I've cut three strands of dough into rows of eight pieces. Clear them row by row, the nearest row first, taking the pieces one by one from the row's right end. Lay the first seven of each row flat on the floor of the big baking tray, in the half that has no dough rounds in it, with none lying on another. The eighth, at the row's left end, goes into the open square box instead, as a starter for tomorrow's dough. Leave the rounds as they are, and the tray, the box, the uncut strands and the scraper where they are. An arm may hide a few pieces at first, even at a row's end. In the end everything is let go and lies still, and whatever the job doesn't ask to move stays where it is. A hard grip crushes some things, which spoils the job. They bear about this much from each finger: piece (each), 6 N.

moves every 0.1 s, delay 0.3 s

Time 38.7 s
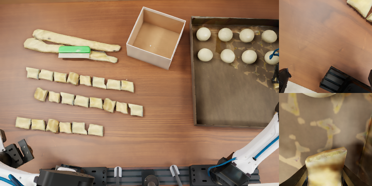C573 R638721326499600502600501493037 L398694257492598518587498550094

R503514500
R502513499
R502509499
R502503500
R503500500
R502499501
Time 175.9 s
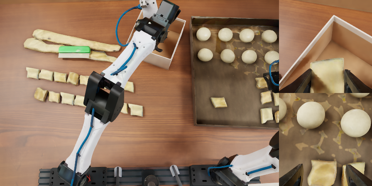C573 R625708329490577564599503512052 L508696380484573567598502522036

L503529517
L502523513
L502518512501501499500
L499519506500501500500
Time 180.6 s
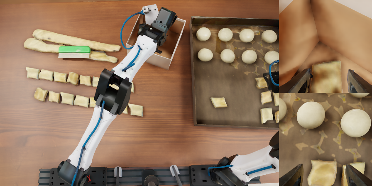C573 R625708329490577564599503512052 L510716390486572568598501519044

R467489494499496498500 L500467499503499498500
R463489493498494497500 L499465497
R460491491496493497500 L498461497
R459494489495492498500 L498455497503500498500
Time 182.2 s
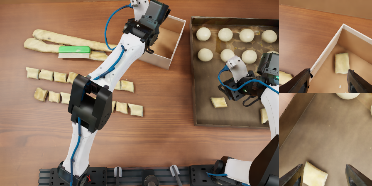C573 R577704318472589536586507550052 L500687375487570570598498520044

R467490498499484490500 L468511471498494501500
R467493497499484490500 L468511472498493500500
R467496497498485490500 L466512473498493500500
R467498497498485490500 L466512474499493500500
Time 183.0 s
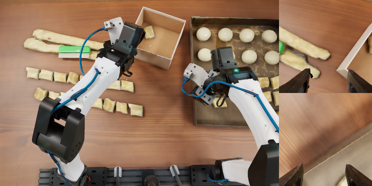C573 R550703312475596514560504580052 L479688355482571568596498528044

R466509497498489491506 L464514478498493500500
R466509497499489491500 L464514478497493500500
R466509497500490491500 L464516479497494500500
R466509497500490491500 L466516480497495500500
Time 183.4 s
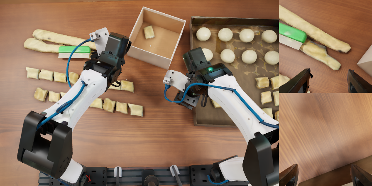C573 R537706309481598505545504589064 L468690346478572566594498533044

R466509497500491491500 L466517480496496500500
R466510497501491492500 L466517481496496501500
R465510497501492493500 L465517482496497501500
R465510497501492493500 L465517483495497500500
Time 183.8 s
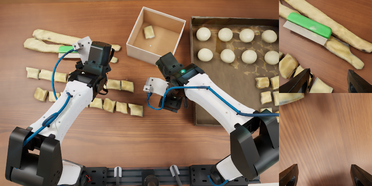C573 R524710306488599500532504595064 L455691339473572563591498541044

R464510497502494494500 L465517484495497500500
R464510497502495495500 L466517485495498500500
R467509498502498496500 L465517486495499500500
R469508498502500497500 L465518487495499500500
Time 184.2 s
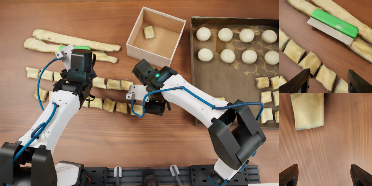C573 R512714304494600498520504598064 L441693334469573561588498548044

R475507499502501497500 L465518488495499500500
R479506499502501498500 L466518488495500499500
R488503501502502498500 L466518489495500499500
R494501503502502498500 L466517491495501499500
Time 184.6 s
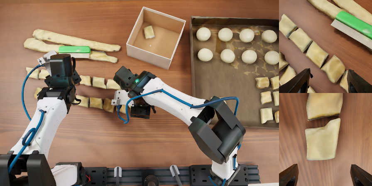C573 R500718302497600497515503599064 L427695329465574558585499553044

R497499504502501498500 L466518493495501499500
R498500504 L466519494495501498500
R498500503 L467523494494502498500
R498500503 L467525496494502497500
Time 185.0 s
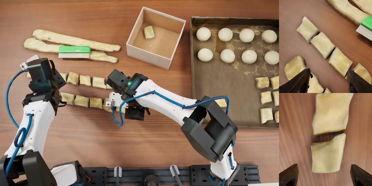C573 R497719301497600497516503599064 L413697326462574555582499558044

R499500502 L467523499495503497500
L469519502496503498500
L477513507497504498500
L480509510498504499500
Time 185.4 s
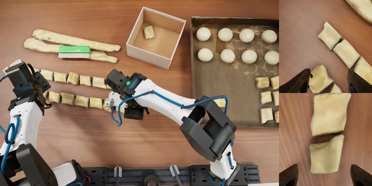C573 R496719301498600498517502599064 L400700323460575552579500561044

L482508511499504499500
L482509510499503498500
L485509509499503498500
L490508510499503498500
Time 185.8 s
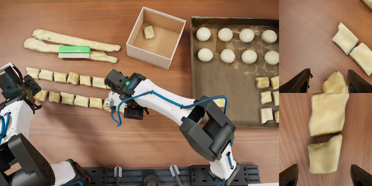C573 R496719302499600499517501599064 L391702322460577551579501561044

L491508509499503498500
L491508510
L489509509
L489509509
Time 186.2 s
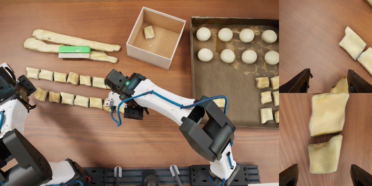C573 R496719302499600499517501599064 L387703322461577551580501560044

L489509508
L492508509
L495508509
L497508509
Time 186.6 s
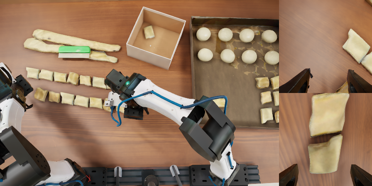C573 R496719302499600499517501599064 L385703322461577551580501560044

L497508509
L496508508
L498507506
L499504503
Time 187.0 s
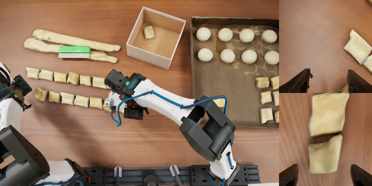C573 R496719302499600499517501599064 L384703322462577551581501559044

L499501502
hold
hold
hold
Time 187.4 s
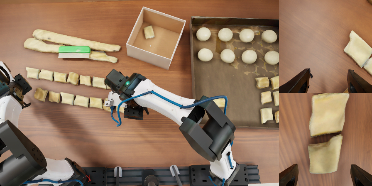C573 R496719302499600499517501599064 L383705324464578551581500558044

hold
R502510498499501499500
R505520495498501498500
R506525494498501498500
R507525493498501498500
R508520493498501498495
R507516494499501498495
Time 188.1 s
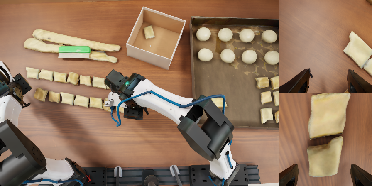C573 R496721302500600498517502599064 L383705324464578551581500558044

R503508497500501499495
R500502500501501501495
R500501500500501501495
R501501500500501501495
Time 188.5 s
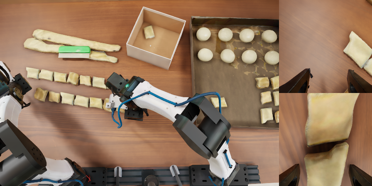C573 R496725301500600498517502598060 L383705324464578551581500558044

R501501500500500500495
R501501500500500500495
R501501501501501500495
R501501501501501501495
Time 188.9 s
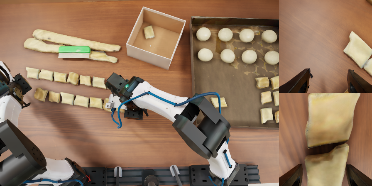C573 R496726301500600498517502598053 L383705324464578551581500558044

R501501500500500500495
R502501499500500500495
R502501499500500500495
R503501499500500500495
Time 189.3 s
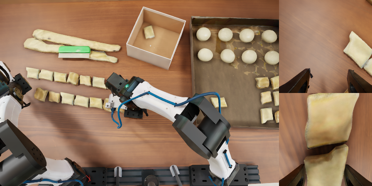C573 R496726302499600499518501598046 L383705324464578551581500558044

R503501499
R503501499
R503501499
R503501499
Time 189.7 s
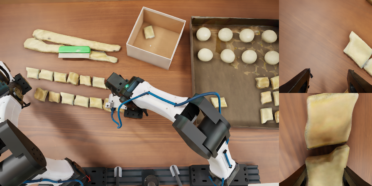C573 R496726302499600499518501598040 L383705324464578551581500558044

R503494499
R503487499500501501500
R502476500502501503500
R501466500504500504500
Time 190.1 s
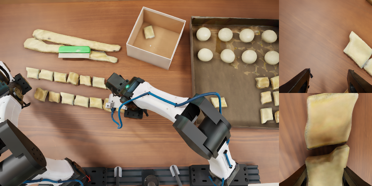C573 R496726302499600499518501598040 L383705324464578551581500558044

R497467503504500505500
R495475504504500504500
R496486503502500503500
R497489503
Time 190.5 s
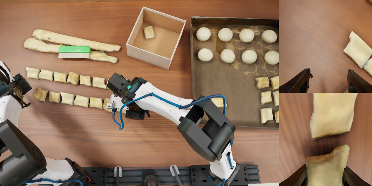C573 R497722301498600500518501598040 L383705324464578551581500558044

R497489503
R497489503
R497490503
R496491503
R497494503
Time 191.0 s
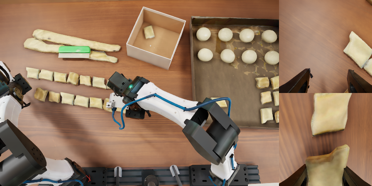C573 R497719301497600501518500598040 L383705324464578551581500558044

R497496503
R497497503
R497497503
R497497502
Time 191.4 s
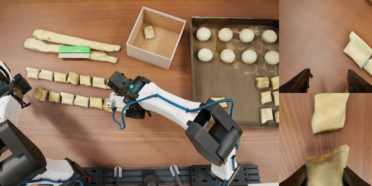C573 R497718301496600502518499598040 L383705324464578551581500558044

R498498502
hold
hold
hold
hold
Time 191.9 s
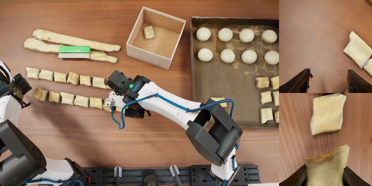C573 R496717302495600502518499598040 L383705324464578551581500558044

R505499499
R510498499
R519495498
R528497496
R538498493498499497500
R543499491497498497500
R546498490497497497500
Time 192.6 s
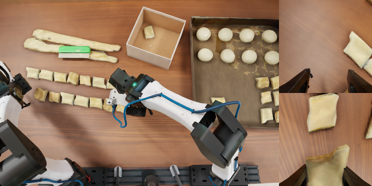C573 R498714303493600504519497598040 L383705324464578551581500558044

R546498490497496497500
R545498490497496497500
R545499489496495497500
R545499489496495497500
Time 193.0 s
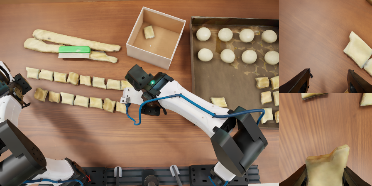C573 R511710303494600505520497598040 L383705324464578551581500558044

R544500489496495497500
R543500488496494498500
R543500488496494498500
R543503488496494498500
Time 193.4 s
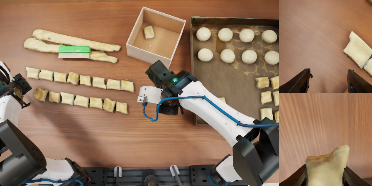C573 R525705302495600505519496598040 L383705324464578551581500558044

R543505488495493498500
R543510486494493498500
R542512486494493498500
R541514486495493499500
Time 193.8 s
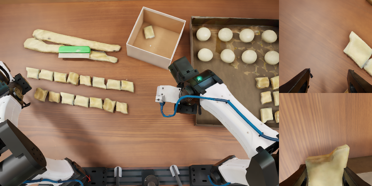C573 R539702302496600505518495598040 L383705324464578551581500558044

R541514486495492499500
R541514486495492499500
R540513487494492499500
R539514487494492500500
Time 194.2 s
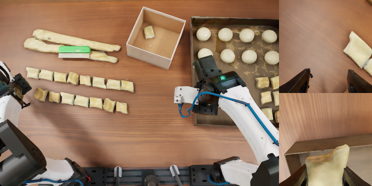C573 R554702301498600504517496599040 L383705324464578551581500558044

R539515486494492500500
R536521481492492501500
R534525477491492501500
R521524479491492502500
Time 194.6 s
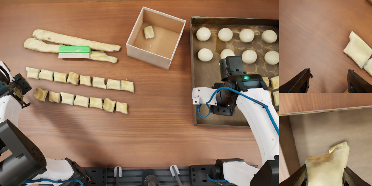C573 R569703300499600504515496599040 L383705324464578551581500558044

R520526484493493502500
R524530488494494502500
R526535486493495503500
R524538485493495503500
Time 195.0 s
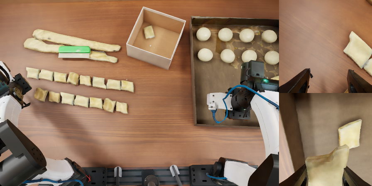C573 R581706296500600500513500599040 L383705324464578551581500558044

R516536485494495503500
R510535485494495503500
R501532485493495503500
R497531484493496504500
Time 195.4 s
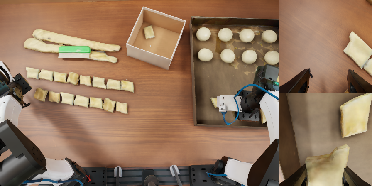C573 R591712296500600500512500599040 L383705324464578551581500558044

R494530484494497504500
R494529484494499503500
R492525485494499503500
R492522485494499504500
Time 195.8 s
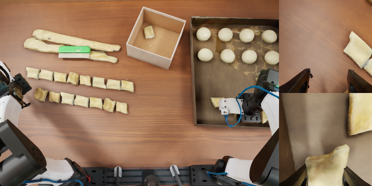C573 R594718295500600500509500600040 L383705324464578551581500558044

R495515492496499503500
R497509498498499502500
R497508498
R497508497
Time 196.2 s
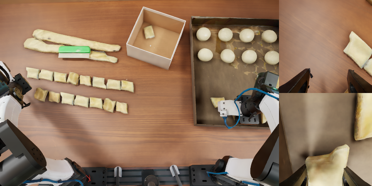C573 R594722295500600500508500600040 L383705324464578551581500558044

R497508498
R497508497
R497509497
R497508497
R497508496498499502500
R497506496
R497505496
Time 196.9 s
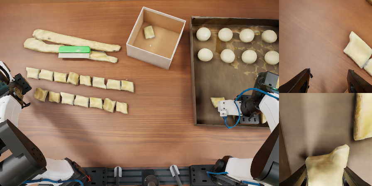C573 R594722295500600500508500600040 L383705324464578551581500558044

R497504496
R498503496
R498503496
R499502498
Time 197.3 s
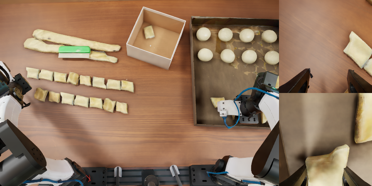C573 R594723295500600499507501600040 L383705324464578551581500558044

hold
hold
hold
hold
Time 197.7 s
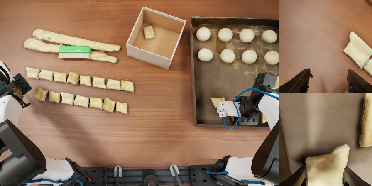C573 R593724294499600498507502600040 L383705324464578551581500558044

R500500500500500500509
R500499500500500500509
R501494501501500499505
R501488502503500498500
R502479503506500497500
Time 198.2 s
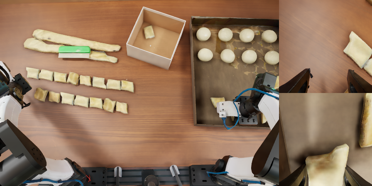C573 R593724294499600498507502600045 L383705324464578551581500558044

R502471503509501496500
R501466503510500495500
R501466502511500495500
R497468501507500496500
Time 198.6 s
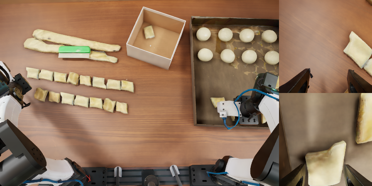C573 R593721295500600502507498600048 L383705324464578551581500558044

R493470501504500498500
R485469504
R479463512504502498500
R472466514505503497500
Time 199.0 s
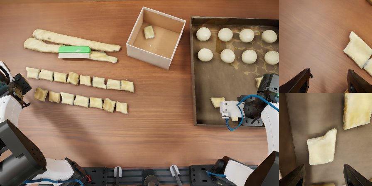C573 R593712294504600509507491599048 L383705324464578551581500558044

R468472513505505497500
R466481510503507497500
R465486510503509497500
R465489510503510498500
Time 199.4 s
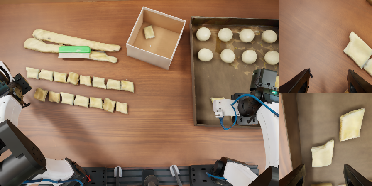C573 R584705294502600508504492600048 L383705324464578551581500558044

R464491509502511498500
R464493509501511498500
R463494509501511499500
R463493510502511499500
